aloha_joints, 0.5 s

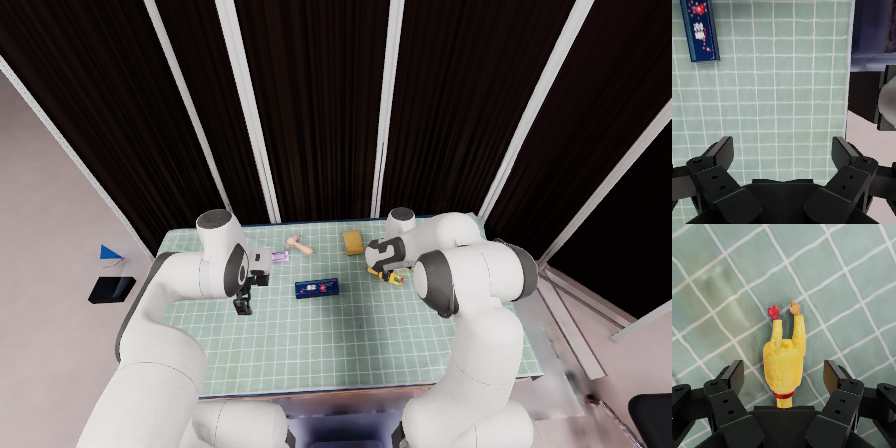R joints -2 22 7 -127 -5 149 85, 548 -197 56, 0 0 -100, -86 51 0, 70. L joints 0 -42 1 -154 0 112 45, 323 250 302, -2 -1 -100, -100 -1 2, 85. Camera -116 9 1125, 65 0 -76, -2 -100 -2
[-0.009, -0.725, 0.012, -2.688, -0.005, 1.947, 0.781, 1.00, -0.027, 0.393, 0.118, -2.219, -0.091, 2.609, 1.475, 0.82]

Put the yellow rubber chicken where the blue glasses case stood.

[-0.009, -0.725, 0.012, -2.688, -0.005, 1.947, 0.781, 1.00, -0.017, 0.443, 0.106, -2.202, -0.096, 2.642, 1.494, 0.83]
